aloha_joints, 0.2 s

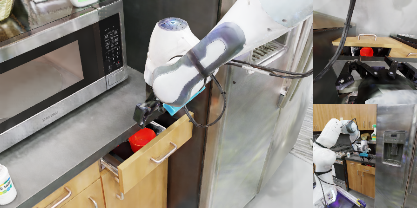R joints 6 40 3 -101 -4 153 2, 702 101 31, 20 2 -98, -15 99 -1, 88. Camera 101 603 720, 59 -51 -63, -66 -75 0
[0.097, 0.697, 0.048, -1.770, -0.070, 2.670, 0.033, 1.00]

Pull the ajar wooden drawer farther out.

[0.102, 0.707, 0.048, -1.757, -0.061, 2.671, 0.044, 1.00]
